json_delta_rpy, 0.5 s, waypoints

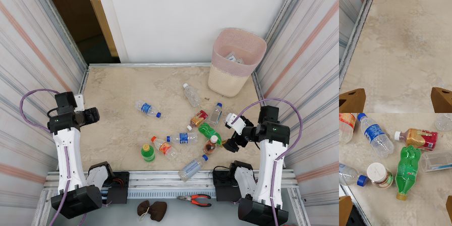R 151 -254 222, 39 45 -80, 82 -56 9, 92. L 231 377 238, 54 17 -83, 30 -95 0, 63. Camera -166 0 962, 49 0 -87, -1 -100 -1

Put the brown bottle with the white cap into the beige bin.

{"right": {"position": {"x": -22.8, "y": 18.9, "z": -12.7}, "rotation": {"roll": 5.0, "pitch": 1.2, "yaw": 4.7}, "grip": 1.00}, "left": {"position": {"x": -0.1, "y": -0.1, "z": -0.1}, "rotation": {"roll": 0.0, "pitch": 0.1, "yaw": -0.1}, "grip": 0.69}}
